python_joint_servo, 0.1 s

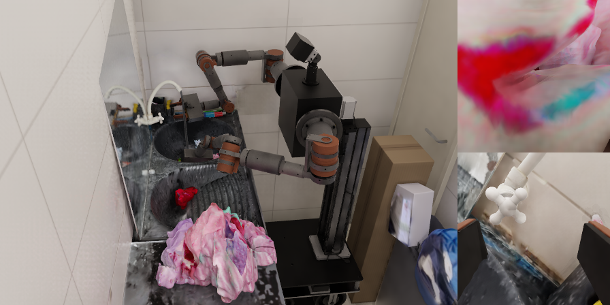R joints 0 85 -86 -113 -12 115 139, 545 -391 89, 95 31 4, 23 -79 57, 61. L joints 3 110 42 -52 -94 23 -11, 469 -191 -121, 27 -52 -81, -96 -15 -22, 34. Camera 454 1498 1103, -9 -82 -56, -99 10 0
right.servo_j([0.004, 1.485, -1.507, -1.978, -0.203, 2.004, 2.429])
right.gripper.move(0.061)
left.servo_j([0.047, 1.928, 0.725, -0.904, -1.634, 0.395, -0.191])
left.gripper.move(0.034)

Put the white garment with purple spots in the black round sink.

left.servo_j([0.045, 1.928, 0.727, -0.906, -1.633, 0.394, -0.193])
left.gripper.move(0.053)
